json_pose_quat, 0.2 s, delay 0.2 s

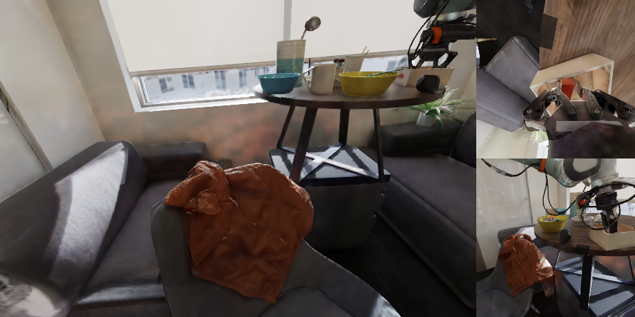R 541 -519 26, 9 -17 -98, 89 46 0, 39. Camera 177 522 148, 78 -41 -47, -49 -87 -6
{"arm": {"position": [0.541, -0.519, 0.026], "rotation": [0.086, 0.517, 0.850, -0.051], "gripper": 0.039}}

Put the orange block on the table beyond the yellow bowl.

{"arm": {"position": [0.540, -0.519, 0.026], "rotation": [0.087, 0.517, 0.850, -0.052], "gripper": 0.036}}
